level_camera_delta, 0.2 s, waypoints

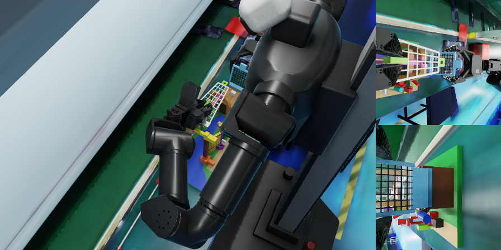R 209 1132 992, -49 50 -71, 82 0 -57, 84. L 69 1036 791, 49 50 72, 83 0 -56, 9. Camera 1265, 0 83 56, 100 0 0

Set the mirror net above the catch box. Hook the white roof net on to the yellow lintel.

R498504500500500500489 L500500500500500500491
